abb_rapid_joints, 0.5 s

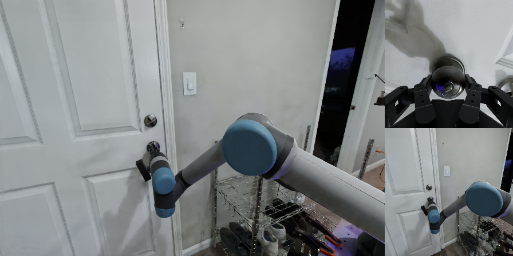R joints -151 -25 69 -224 -134 -108, 756 375 217, 96 -26 1, 8 30 95, 50. Camera 45 625 524, 80 -54 -26, -57 -82 -3
MoveAbsJ [-151.1,-25.2,69.2,-224.2,-134.3,-108.5], vmax, fine, tool0;
g_MoveTo 50.2;

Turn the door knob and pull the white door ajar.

MoveAbsJ [-143.7,-26.7,72.6,-226.5,-147.2,-78.0], vmax, fine, tool0;
g_MoveTo 10.5;
